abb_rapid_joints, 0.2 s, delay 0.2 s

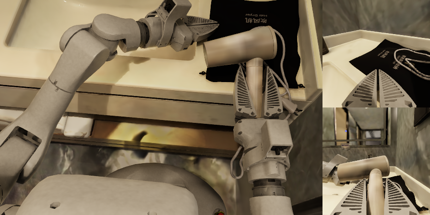R joints -119 -4 2 -155 3 6 2, 391 -211 551, 100 7 2, 7 -100 0, 51. L joints 28 18 27 -116 -19 58 -24, 594 -131 468, 52 -75 -41, -82 -57 0, 2. Camera 21 -38 1111, 43 4 -90, 9 -100 0
T_ROB_R: MoveAbsJ [-119.1,-3.5,1.6,-154.5,2.8,5.6,1.8], vmax, fine, tool0;
T_ROB_R: g_MoveTo 50.6;
T_ROB_L: MoveAbsJ [27.9,17.6,27.3,-115.9,-19.2,57.9,-23.9], vmax, fine, tool0;
T_ROB_L: g_MoveTo 2.4;

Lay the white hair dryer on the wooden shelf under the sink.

T_ROB_R: MoveAbsJ [-130.3,-4.2,1.9,-146.4,3.0,24.8,4.4], vmax, fine, tool0;
T_ROB_R: g_MoveTo 10.1;
T_ROB_L: MoveAbsJ [28.1,17.6,27.5,-116.0,-19.1,58.1,-23.7], vmax, fine, tool0;
T_ROB_L: g_MoveTo 2.2;
